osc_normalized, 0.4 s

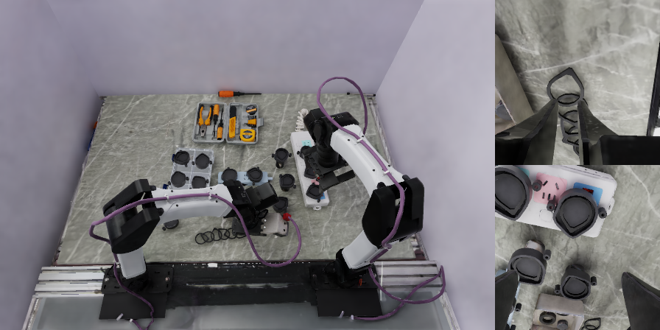R 268 -235 140, 7 -24 -97, -95 -31 1, 88. L 134 -8 47, -2 -23 -97, -99 14 -2, 17. Camera -185 -1 953, 52 -2 -85, -2 -100 1

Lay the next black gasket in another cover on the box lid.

[0.000, 0.000, 0.000, 0.000, 0.000, 0.000, -0.99, 0.045, -0.002, -0.028, 0.005, 0.007, -0.456, 0.62]
